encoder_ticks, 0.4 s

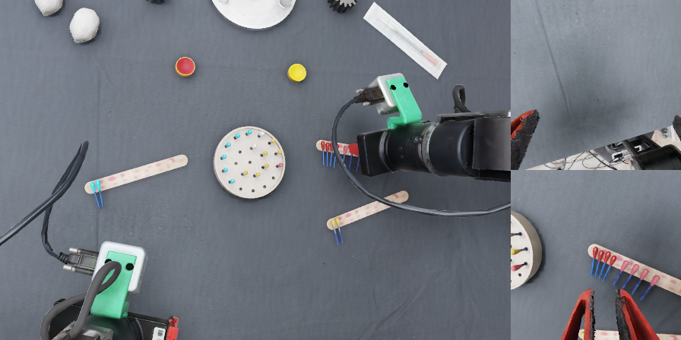R joints 20 143 -59 -31 -75 76, 388 -117 79, 16 22 -96, 23 -96 -19, 13. L joints -14 125 -19 38 86 -91, 198 193 122, 11 -23 -97, -23 -95 20, 99. Camera 300 191 719, 9 -24 -97, -3 -97 24
2280,3677,1381,1701,1194,2911,13,1888,3466,1837,2478,3031,1008,99

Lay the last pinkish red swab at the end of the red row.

2054,3697,1554,1103,1181,2810,13,1888,3466,1837,2478,3031,1008,99
